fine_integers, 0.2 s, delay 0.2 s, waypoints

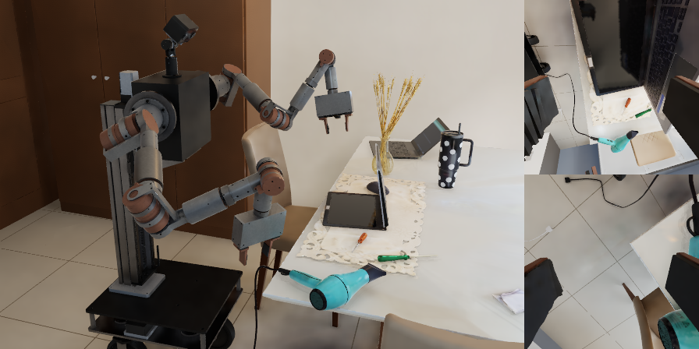R 543 -517 148, -16 14 -98, 61 79 1, 72. L 647 297 308, 21 -26 -94, 98 0 22, 72. Base. Camera 928 -1783 873, -26 90 -34, 96 28 0
54288,-51655,14816,-9508,-27808,-1114,7196,64694,29678,30799,20151,19518,-444,7200,0,0,0

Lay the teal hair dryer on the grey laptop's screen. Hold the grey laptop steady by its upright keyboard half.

54242,-51607,14788,-9479,-27825,-1148,7194,64596,29749,30747,20201,19552,-415,7200,1930,514,128
